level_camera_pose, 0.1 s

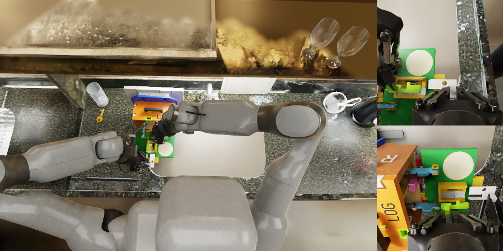R -150 1039 309, -50 87 3, -4 1 -100, 12. L -154 1082 205, 37 93 -1, -4 0 -100, 14. Camera 1217, 1 94 33, 100 -1 0
R463760327450587503496501400012 L461770301537593499496500400014

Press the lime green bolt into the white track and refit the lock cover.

R462761327450587503496501400000 L462770301537593499496500400000
